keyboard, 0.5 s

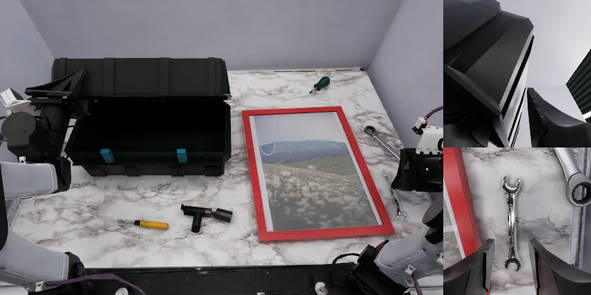R 471 649 366, 1 84 54, 100 2 -5, 40. L -323 423 512, 5 -27 96, -2 -96 -27, 37. Camera 707, 0 80 60, 100 1 0

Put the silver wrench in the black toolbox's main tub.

R> a1 x1 L> x1
